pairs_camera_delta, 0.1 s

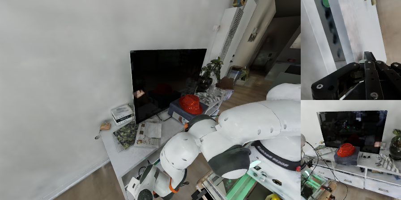R -74 633 697, -15 56 81, 31 81 -50, 0. Camera 1157, 4 -85 -53

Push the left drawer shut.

position x=+8 y=-12 z=-33 rotation rx=-2.9 ry=+0.6 rz=-2.1 grip=+1
